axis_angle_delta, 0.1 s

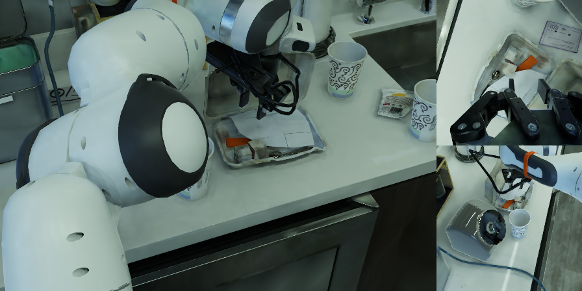R 657 -378 126, 13 2 -99, 86 49 13, 42. Camera -193 -38 859, 70 -22 -68, -30 -95 0

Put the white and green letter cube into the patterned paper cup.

position: -1.1 1.0 -0.8; rotation: -0.04 0.29 -0.96 15.1; gripper: 4.2
